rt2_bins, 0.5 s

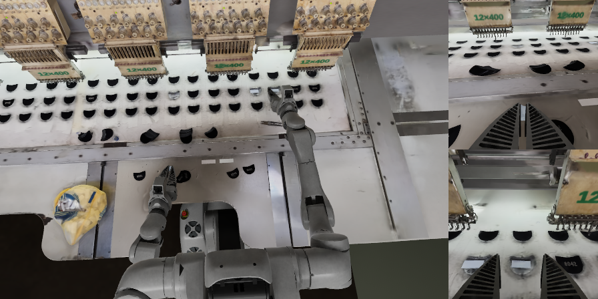R 757 -267 50, 85 0 -53, 0 -100 0, 69. L 400 234 41, 84 -8 -53, -10 -100 0, 8. Camera 32 26 1214, 35 -2 -94, -6 -100 0

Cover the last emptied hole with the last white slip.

0 128 128 128 128 128 128 107 157 128 155 129 128 130 243
